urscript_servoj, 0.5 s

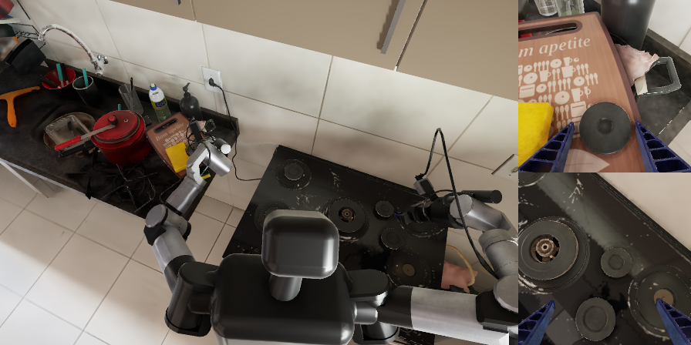R joints -63 -129 72 -109 -140 43 -132, 349 -441 173, 53 26 -81, 44 -90 0, 102. L joints -60 45 -29 -80 13 79 27, 639 342 131, 73 40 -56, 50 -87 3, 64. Camera -165 38 1162, 54 4 -84, 5 -100 -1
servoj([-1.1077, -2.2492, 1.2529, -1.9025, -2.4357, 0.7551, -2.3096]) # right
rq_move(3) # right
servoj([-1.0389, 0.7868, -0.5117, -1.4032, 0.2356, 1.3842, 0.4656]) # left
rq_move(97) # left

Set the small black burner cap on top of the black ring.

rq_move(0) # right
servoj([-1.0418, 0.7828, -0.5140, -1.4030, 0.2327, 1.3895, 0.4634]) # left
rq_move(157) # left
